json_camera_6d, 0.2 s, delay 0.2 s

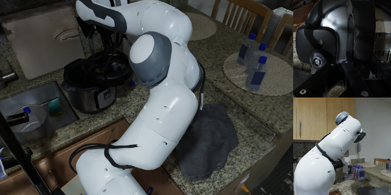R -171 -193 1073, -3 71 70, -39 -65 65, 30. Camera 1093, 0 -71 -70
{"arm": {"position": [-0.171, -0.193, 1.073], "rotation": [-0.919, 0.260, -0.297, -0.394, -0.653, 0.647], "gripper": 0.030}}

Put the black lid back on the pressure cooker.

{"arm": {"position": [-0.221, -0.218, 1.069], "rotation": [-0.976, 0.154, -0.152, -0.216, -0.684, 0.696], "gripper": 0.000}}
